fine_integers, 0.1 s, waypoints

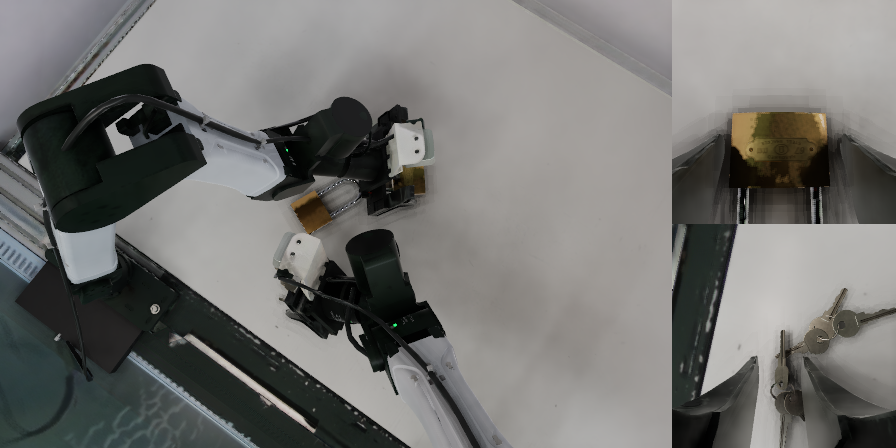R 128 54 30, -35 74 -57, 93 22 -28, 28. L 386 28 20, 55 -71 -44, -79 -62 2, 82. Camera 142 3 749, 15 10 -98, 57 -82 1
12780,5373,2993,-14988,-16304,-4420,2809,38607,2787,1953,20956,-10080,12945,8220

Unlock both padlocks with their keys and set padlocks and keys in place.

12412,5311,2359,-14818,-16394,-4504,2759,38955,2584,2061,20762,-10044,13211,8220
